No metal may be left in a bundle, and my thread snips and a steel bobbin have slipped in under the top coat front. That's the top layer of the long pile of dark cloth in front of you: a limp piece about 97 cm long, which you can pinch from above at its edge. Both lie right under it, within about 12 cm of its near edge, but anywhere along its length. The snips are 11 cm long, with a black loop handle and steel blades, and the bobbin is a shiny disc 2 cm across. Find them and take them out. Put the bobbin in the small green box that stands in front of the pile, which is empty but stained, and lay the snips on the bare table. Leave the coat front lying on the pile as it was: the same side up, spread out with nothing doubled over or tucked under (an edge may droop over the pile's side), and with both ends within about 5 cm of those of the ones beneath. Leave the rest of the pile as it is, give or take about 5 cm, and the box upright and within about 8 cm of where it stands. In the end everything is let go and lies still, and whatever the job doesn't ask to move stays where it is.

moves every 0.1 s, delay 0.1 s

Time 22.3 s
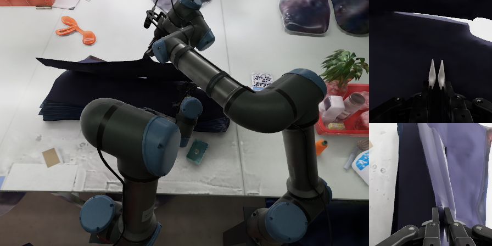C559 R455678439439579499511510599009 L500731418493577564599500511021

L498475486500499500490
L497470477500498500490
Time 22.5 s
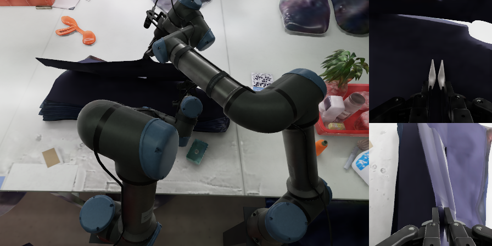C559 R455678439439579499511510599009 L500728417493577564599500511021

L495477454500493500490
L493489438500489500490
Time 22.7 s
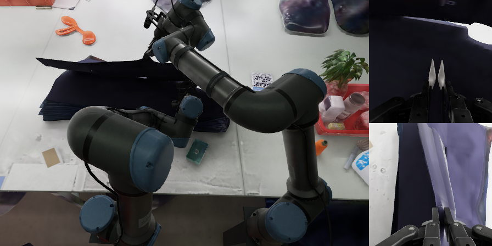C559 R455678439439579499511510599009 L499722412492577564599500513021

L486505428500486500490
L480512431500486500490
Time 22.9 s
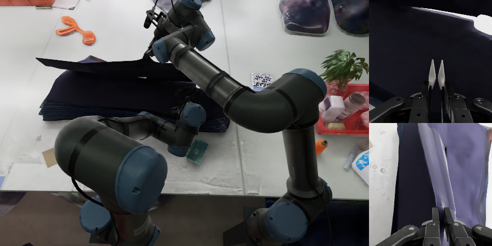C559 R455678439439579499511510599009 L497721400487577563598500520021

L471523441500486500490
L467528449500486500490
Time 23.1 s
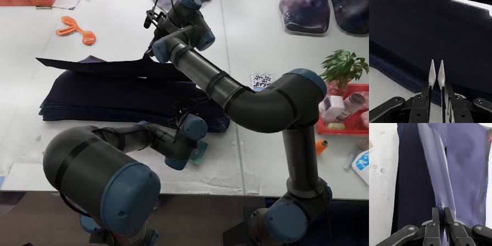C559 R455678439439579499511510599009 L493724388481577561596500529021

L460535456500486500490
L457539457500486500490
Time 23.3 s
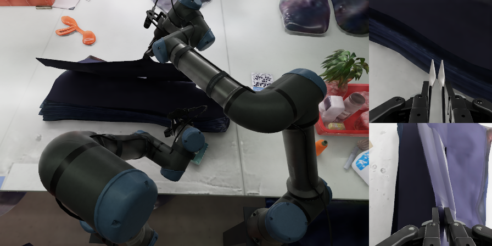C559 R455678439439579499511510599009 L487730379476577559593500538021

L462537465500488500490
L469532473500489501490
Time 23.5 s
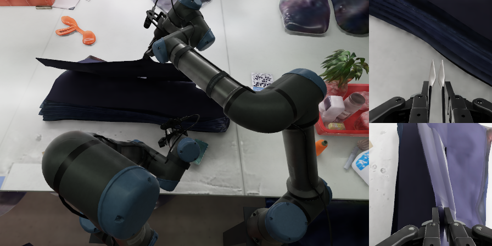C559 R455678439439579499511510599009 L479737371471577557589500545021

L481526484500494501490
L488525490500497500490
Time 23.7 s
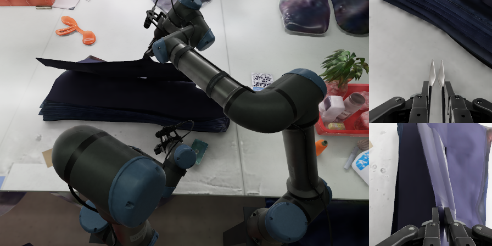C559 R455678439439579499511510599009 L474742367467577555586500551021

L495522496
L498520498
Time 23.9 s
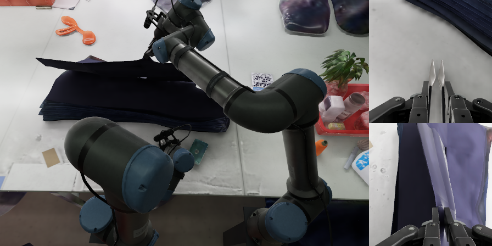C559 R455678439439579499511510599009 L472746366467577555585500552021

L500512500500500501523
L500506500500500501523
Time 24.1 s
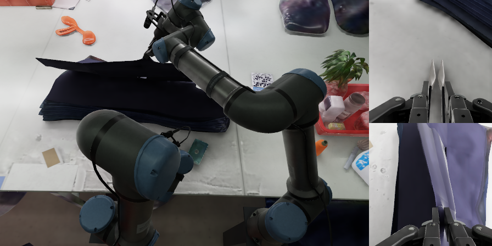C559 R455678439439579499511510599009 L472750365467577555585500552021

L500500500500500500523
L500500500500500500515
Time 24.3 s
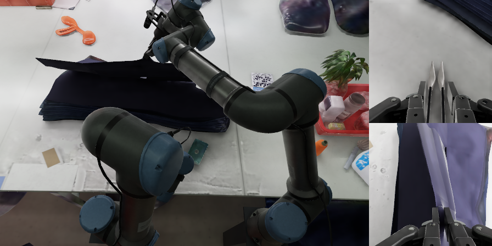C559 R455678439439579499511510599009 L472751365466576555585500552035

hold
hold
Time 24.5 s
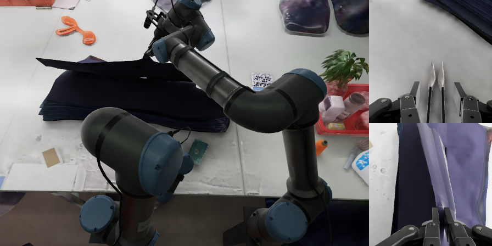C559 R455678439439579499511510599009 L472751365466577555585500552044

hold
hold
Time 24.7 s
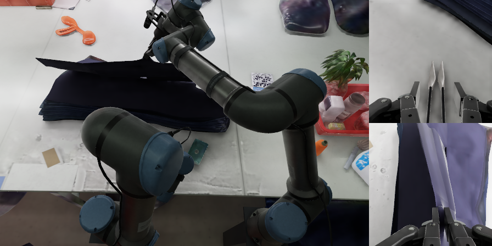C559 R455678439439579499511510599009 L472751365466576555585500552044

R500504496 L501493498
R499509491 L502486497
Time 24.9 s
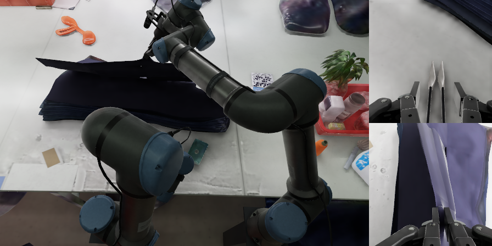C559 R455678439439579499511511599009 L472750365466576555585500552044

R498520478 L497473495
R497527468 L491466494
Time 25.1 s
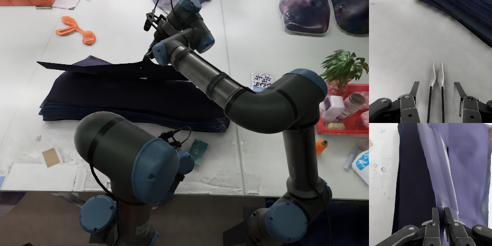C559 R455680437439579498511511599009 L472747365466577555585500552044

R497534461502500499491 L465469496
R496535462504500499491 L444478499
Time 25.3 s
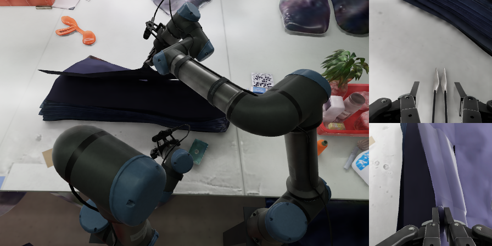C559 R454686431439579498511511599009 L470741364466576555585500552044

R496537461506500499491 L433487501
R496539460507501500491 L440487501
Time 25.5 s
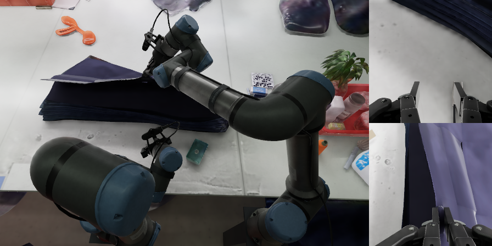C559 R453693424440580501511508599009 L458737364466576555585500552044

R496541461506501500491 L458491501
R496543464505500500491 L472494501
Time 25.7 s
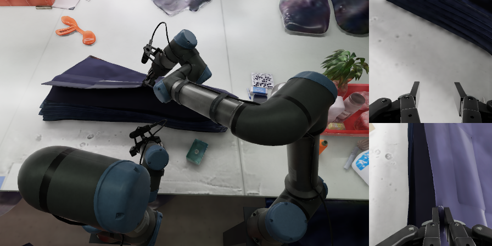C559 R452701417440580504512503599009 L448735364466576555585500552044

R497544472 L489498500
R498546477 L495499499
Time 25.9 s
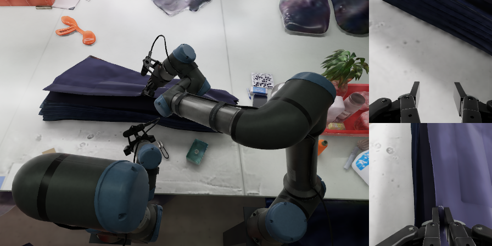C559 R451708410440580506512501599009 L444734365466576555585500552044

R499540486
R499535490
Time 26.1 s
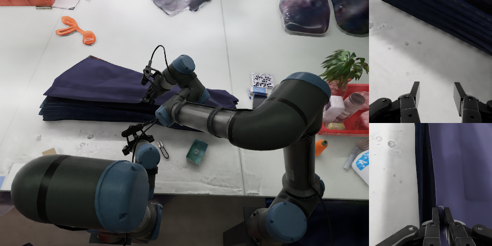C559 R451716407440580507511500599009 L443734365466576555585500552044

R500524497
R500520499
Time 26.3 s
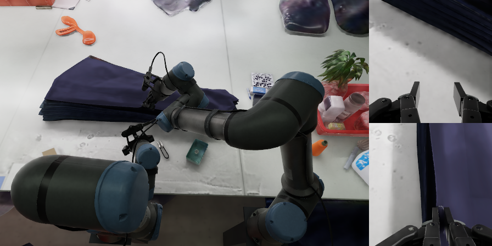C559 R451722405440580507511500599009 L443734365466576555585500552044

R500511500
R500506500
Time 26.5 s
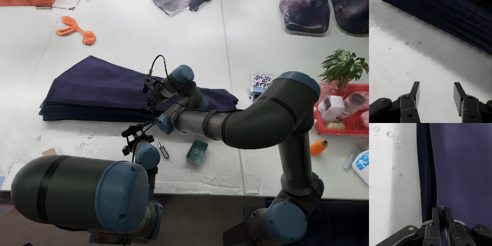C559 R451725405440580507511500599009 L443734364466576555585500552044

R500500499500500500514
R500500498
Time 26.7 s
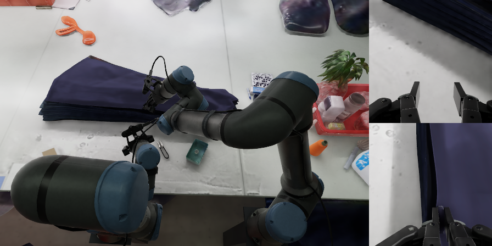C559 R451726405440580507511500599009 L443734364466576555585500552044

R500497496500500500518
R501495496500501500510
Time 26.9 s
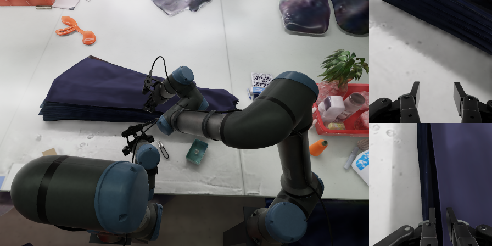C559 R451726404440580507511500599019 L443734364466576555585500552044

R504481497500501500512
R507470499500500500509
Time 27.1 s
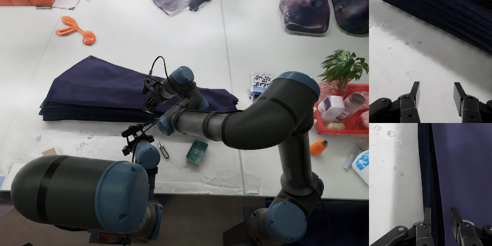C559 R451725404440580507512500599026 L443734364466576555585500552044

R517463510500500500511
R525465522
